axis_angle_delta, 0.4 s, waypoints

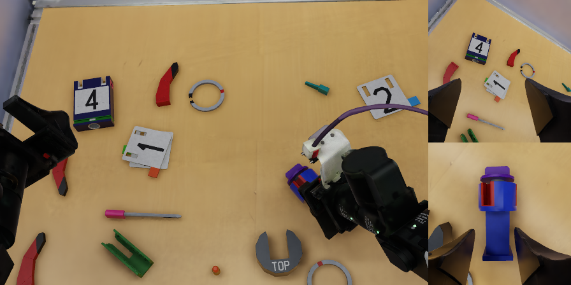R 275 -92 62, 54 47 -70, 66 -75 0, 53. L 288 319 286, 93 22 -31, 33 -87 38, 85. Camera 2 -2 854, 43 12 -90, 6 -99 -10

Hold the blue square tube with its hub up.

right position: 1.3 0.8 -2.0; rotation: 0.37 -0.84 -0.40 1.7
